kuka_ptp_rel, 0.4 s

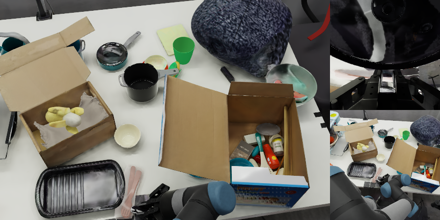R joints -221 -97 153 -126 -52 -300, 337 85 24, 21 64 -74, -95 31 0, 17. Camera 3 67 1052, 54 -7 -84, -12 -99 0

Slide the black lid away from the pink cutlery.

PTP_REL {A1 0.13, A2 -0.70, A3 0.38, A4 -0.66, A5 -0.30, A6 0.34}
GRIP(32.2)
